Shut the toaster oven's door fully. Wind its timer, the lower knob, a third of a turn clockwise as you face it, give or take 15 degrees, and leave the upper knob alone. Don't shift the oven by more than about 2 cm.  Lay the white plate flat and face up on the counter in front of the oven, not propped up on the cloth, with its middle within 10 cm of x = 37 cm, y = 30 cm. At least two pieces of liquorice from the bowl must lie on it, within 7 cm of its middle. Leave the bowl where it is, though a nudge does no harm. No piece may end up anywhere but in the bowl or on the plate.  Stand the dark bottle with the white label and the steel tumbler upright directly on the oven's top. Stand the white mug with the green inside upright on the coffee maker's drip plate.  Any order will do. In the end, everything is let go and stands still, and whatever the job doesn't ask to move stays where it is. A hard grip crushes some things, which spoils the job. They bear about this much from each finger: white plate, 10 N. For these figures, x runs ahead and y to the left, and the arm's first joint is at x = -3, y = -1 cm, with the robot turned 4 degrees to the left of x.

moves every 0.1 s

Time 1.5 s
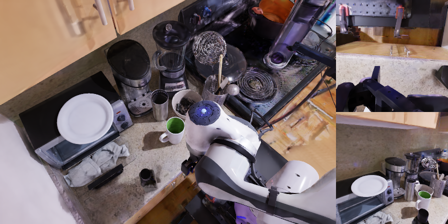C562 R528691300510599495428503431088e622602240

R488504492505502502500
R476507484510504505500
R468510477513505506500
R465512472515506507500
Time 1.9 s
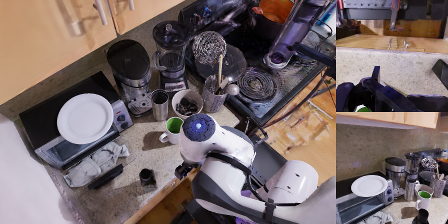C562 R522693296507600503426507433088e621603239

R464512471515507509500
R466511474515507509500
R466511474515507509500
R466511474516507510500
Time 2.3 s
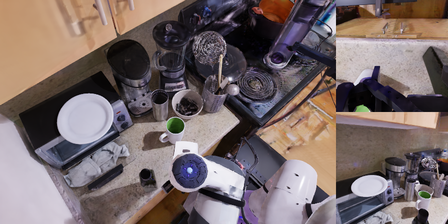C562 R510696288499598519422512438088e621604236

R468511476514507509500
R466513476515508510500
R464514477516509510500
R472511485513507508500
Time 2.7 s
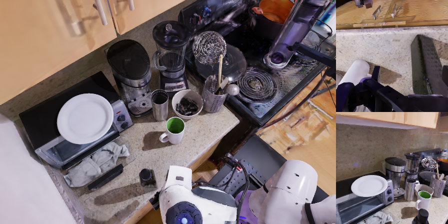C562 R501700280492593535417513445088e618605231

R472511488515507509500
R470510489517508510500
R469511490520509512500
R471512491521509513500
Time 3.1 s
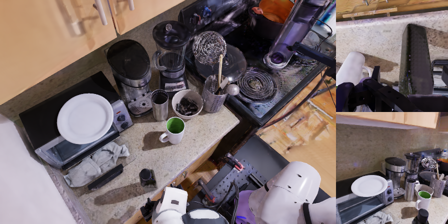C562 R493704275485585551412513454088e613607224

R480507496515507510500
R484505501516507511500
R486503505517508512500
R488501506515506510500
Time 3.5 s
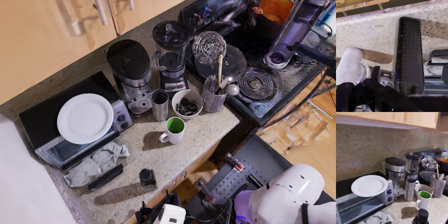C562 R489709273482576562408510461088e608612216

R490500507517506511500
R490499508517506511500
R490499508517506512500
R491497508514504509500
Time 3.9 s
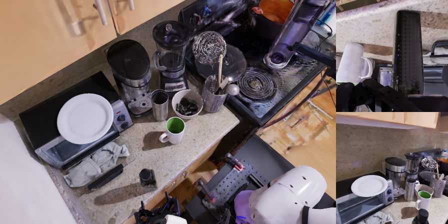C562 R487712274480566572406506467088e607620208

R491496508513503509500
R490497507513504509500
R490499506514504510500
R490499505514504509500
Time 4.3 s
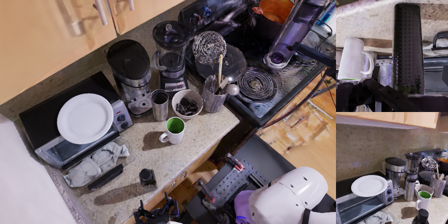C562 R486713274478558579404503471088e607627202

R491497505511503507500
R492494505508502505500
R494493504505501503500
R495494503504501502500
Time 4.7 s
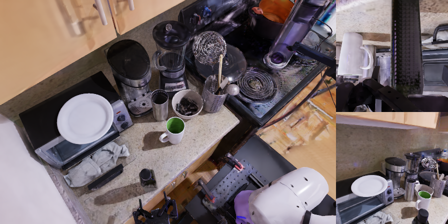C562 R485713275477552582404501472088e607633198

R496496502503501502500
R496497502502501501500
R497497502
R498498501
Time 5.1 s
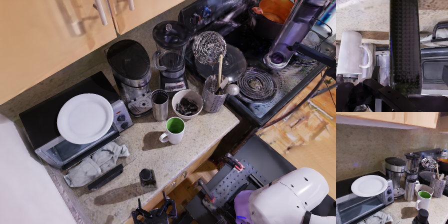C562 R484712276477551583404500473088e607634198

hold
hold
hold
hold
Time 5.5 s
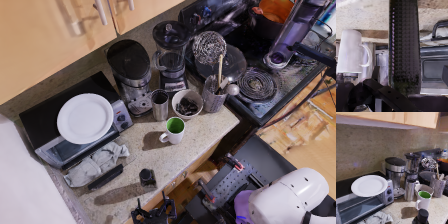C562 R484712276477550583404500473088e606635197

hold
hold
R498507513
R495513523
R493515527
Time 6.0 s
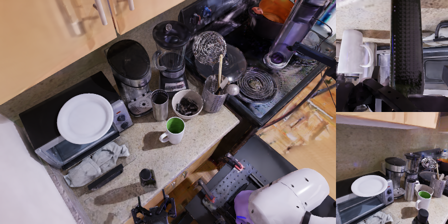C562 R484714279478550584403501474088e604635197

R491516529
R491515526
R492513522
R494511518
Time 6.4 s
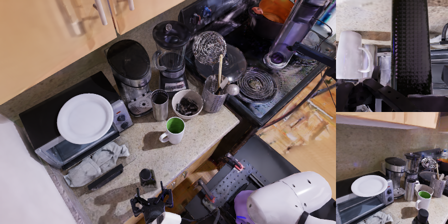C562 R482718286479550584403501476088e596636195

R495509514
R495507512500497501500
R495506510500497501500
R495505510
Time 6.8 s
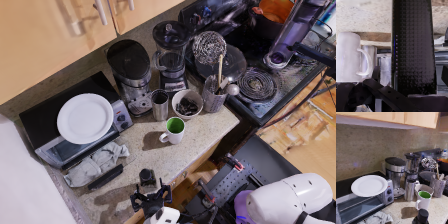C562 R481720289479550584403501475088e592637194

R496505510
R496505510
R496504508
R497502505
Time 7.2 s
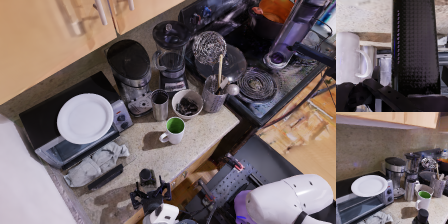C562 R481721292479550584403501475088e590637194

R497501503
R498500501
R498500501
R498500501
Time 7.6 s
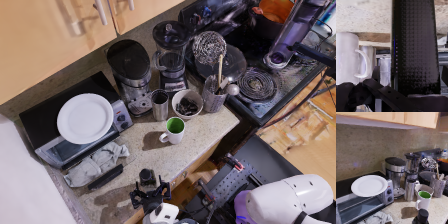C562 R480722292479550584403501475088e589638194

hold
hold
hold
hold
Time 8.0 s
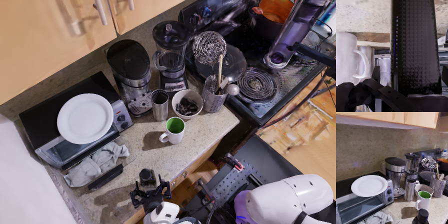C562 R480722293477550583404500473088e589638194

hold
hold
hold
R500500499500500500460
R500500499500500500460
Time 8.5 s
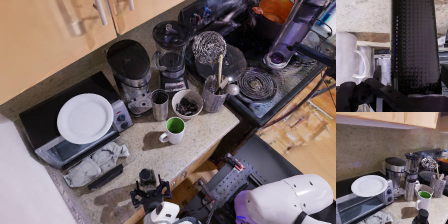C562 R480722293477550583404500473080e589638194

R500500499500500500460
R500500499500500500460
R500499499500500500460
R500500499500500500460
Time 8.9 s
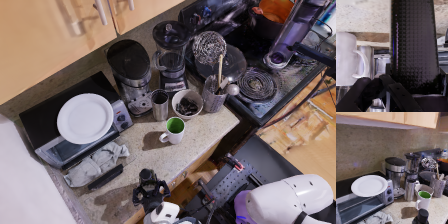C562 R480722292477550583404500473059e589638194

R500500500500500500460
R500500500500500500460
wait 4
R500485500
R500470500
R500455500
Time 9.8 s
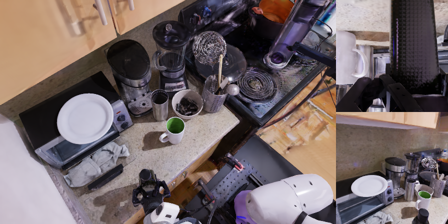C562 R480719292476550583404500472059e591637194

R501443501
R502455502
R503471503
R503485504
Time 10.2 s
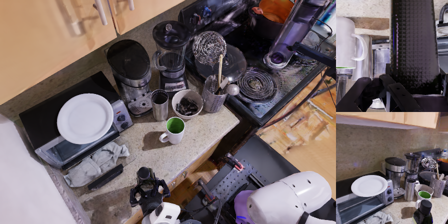C562 R479709291475550583404499472059e597635196

R503490506
R502491506
R501491505
R500494502
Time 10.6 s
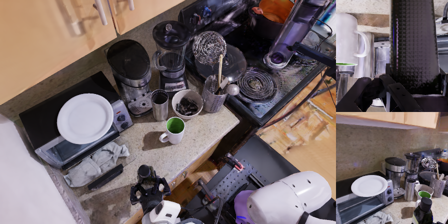C562 R480707293476549584404500473059e597634196

R500497500
R500500498
R499501498
R499500498
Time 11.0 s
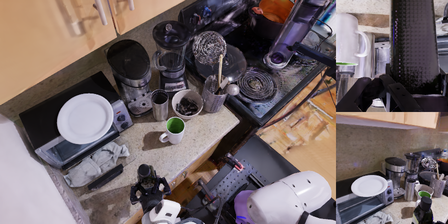C562 R480707292477550583404500473059e597633197

hold
R483482505501497500490
R468465511501494501490
R453450516501491501490
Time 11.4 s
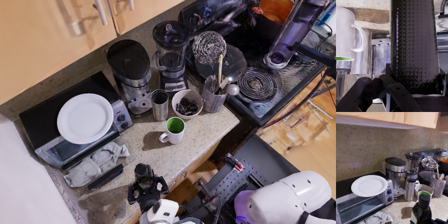C562 R477702293474550583405501470059e596632197

R444443520500489501490
R441443522499488501490
R441445521499488500490
R440446519498488500490
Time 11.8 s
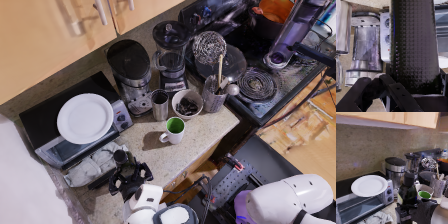C562 R462684299466548581408502460059e587627201

R439447517498487501490
R437446515498487501490
R436446515498486501490
R434446513497486501490
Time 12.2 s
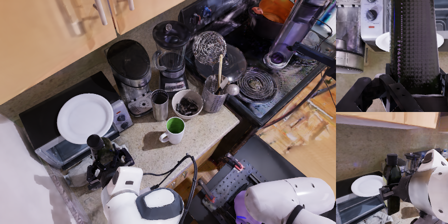C562 R447668305458548577413503451059e578618208

R432445512497486502490
R429446509497486502490
R426447506497486502490
R428456500497487502490
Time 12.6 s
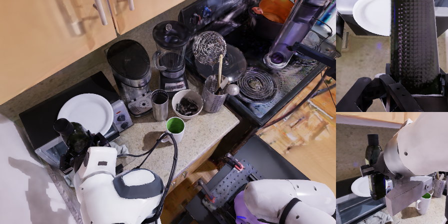C562 R431653309450549572419504441059e569611219

R431465496496488503490
R436471493496489503490
R451478492497492503490
R452487496497493503490
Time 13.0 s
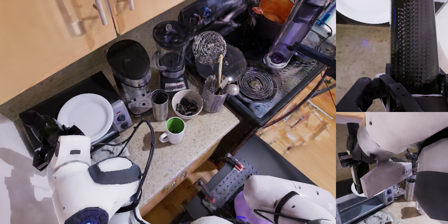C562 R416646309444550567424503435059e560608229

R450495500498492502490
R444501503498492502490
R455498503498493503490
R459502506497493505490
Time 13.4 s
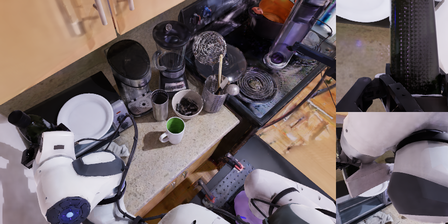C562 R406650312443551565427505432059e552609235

R461507508497493506490
R460515510497492506490
R466510507497493506490
R464507511497494506490
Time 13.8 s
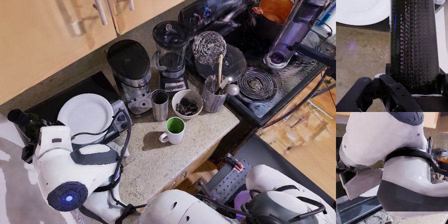C562 R400658317441552562430506428059e545611240

R460505514498495506490
R456504515498495507490
R452501520498496507490
R449499523498497508490
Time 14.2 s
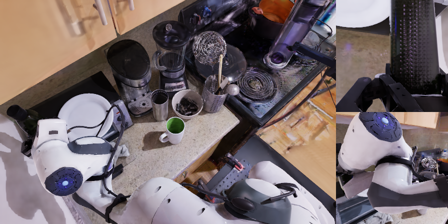C562 R392664323440553560432506427059e537615246

R452493519498497508490
R453490518499497508490
R455487515498497508490
R458486512498498508490
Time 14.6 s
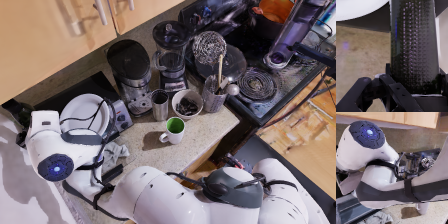C562 R384667331439552560433506426059e529621253

R462485510498498507490
R470484505497499507490
R475487501497498507490
R479490498497498507490
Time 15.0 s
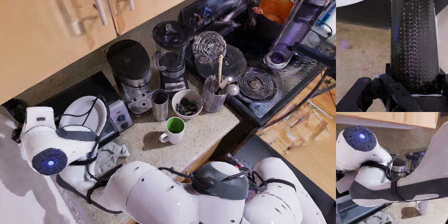C562 R379668334439551560433506426059e525626256

R481491497497498506490
R483493497496498506490
R485496496496499506490
R487499496496499506490
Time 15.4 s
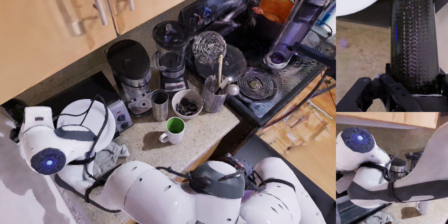C562 R377668335438551560433506426059e524627257

R489502495496499506490
R489502495495499506490
R490502495495499506490
R490502495495499505490
